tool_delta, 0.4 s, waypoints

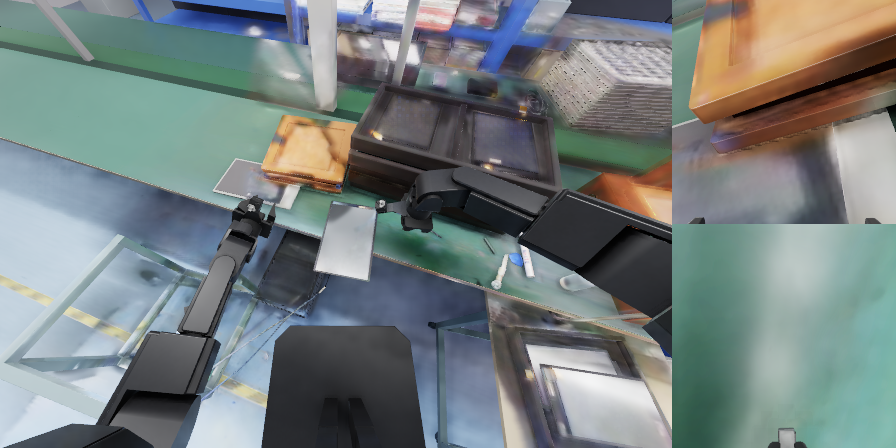R 201 531 294, 0 100 1, 12 -1 99, 4. L -209 504 363, 17 20 96, 90 37 -24, 51. Base. Camera 581, 0 87 50, 100 0 0

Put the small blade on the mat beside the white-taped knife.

R368444499500502526497 L496543474482537533501 B500500500
